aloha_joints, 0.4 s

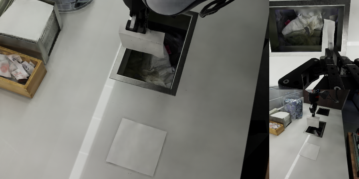R joints -15 2 16 -123 -3 123 1, 528 -2 161, -7 -3 -100, -2 100 -3, 9. Camera 368 503 907, 15 -41 -90, -94 -33 0
[-0.262, 0.039, 0.271, -2.150, -0.050, 2.141, 0.009, 0.10]

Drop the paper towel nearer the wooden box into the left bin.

[-0.312, 0.086, 0.215, -2.344, -0.051, 2.426, -0.123, 0.00]
